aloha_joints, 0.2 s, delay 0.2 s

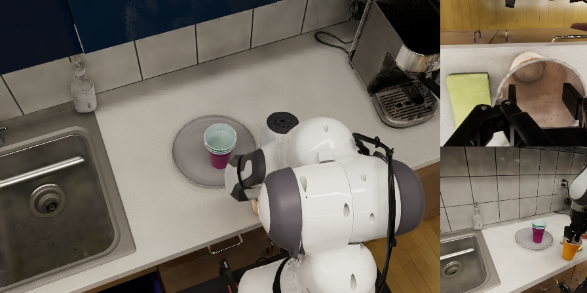R joints -15 -10 -1 -168 1 159 -19, 329 -89 239, 2 0 -100, 0 100 0, 53. Camera -188 245 1427, 50 -19 -85, -35 -94 0
[-0.258, -0.173, -0.011, -2.927, 0.014, 2.771, -0.329, 0.62]

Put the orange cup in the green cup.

[-0.254, -0.106, -0.009, -2.912, 0.020, 2.812, -0.331, 0.62]
